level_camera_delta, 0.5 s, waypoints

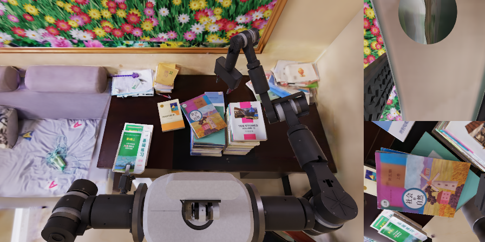R 210 856 603, 1 100 -1, 57 -1 -82, 80. L -354 1297 275, 10 -1 100, 0 100 1, 41. Camera 1342, -1 91 43, 100 1 0

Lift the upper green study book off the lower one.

R500500500500500500500 L499506500499500500459
